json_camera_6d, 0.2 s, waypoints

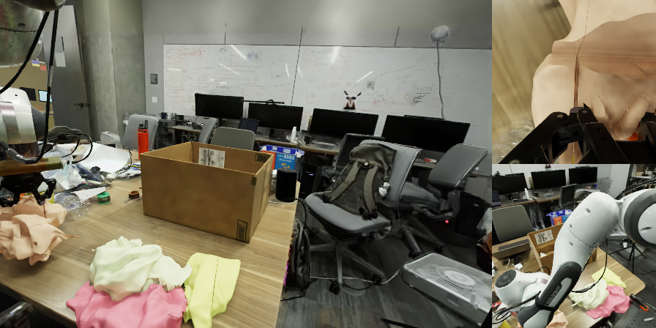R -644 140 603, -9 96 27, -67 14 -73, 29. Camera 464, 9 -96 -26
{"arm": {"position": [-0.644, 0.140, 0.603], "rotation": [0.741, 0.245, -0.626, -0.666, 0.145, -0.732], "gripper": 0.029}}

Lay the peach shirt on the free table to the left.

{"arm": {"position": [-0.644, 0.148, 0.600], "rotation": [0.747, 0.235, -0.622, -0.660, 0.145, -0.737], "gripper": 0.054}}
